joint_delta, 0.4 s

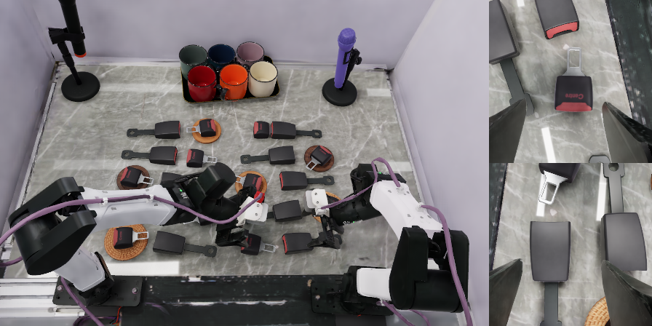R joints -2 76 38 -65 -54 -105, 156 -196 80, -11 80 -59, 99 14 1, 80. L joints -56 89 45 -1 34 29, 145 -46 91, -13 -81 -58, -99 16 1, 75. Camera -165 12 963, 49 -4 -87, 2 -100 6

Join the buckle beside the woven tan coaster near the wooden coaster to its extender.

R489487472477499464500 L482500460544484490499
